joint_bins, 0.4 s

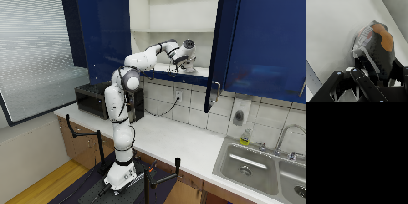R joints -45 -7 20 -93 45 125 74, 655 -157 878, 78 25 -57, 61 -51 61, 52. Camera -631 -622 1138, 78 49 -39, 53 -85 0

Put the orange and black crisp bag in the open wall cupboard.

128 129 128 129 128 127 128 255
